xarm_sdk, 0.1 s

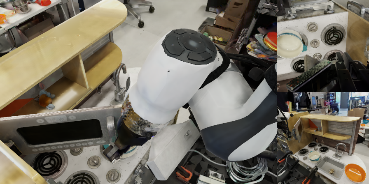R 421 241 384, 29 18 -94, 2 98 19, 9. Camera 236 403 867, 41 -53 -74, -79 -61 0
arm.set_servo_cartesian([421.1, 240.8, 383.6, 168.4, 16.3, 175.6])
arm.set_gripper_position(90)

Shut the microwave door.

arm.set_servo_cartesian([456.7, 216.5, 382.6, 169.4, 16.6, 176.3])
arm.set_gripper_position(88)
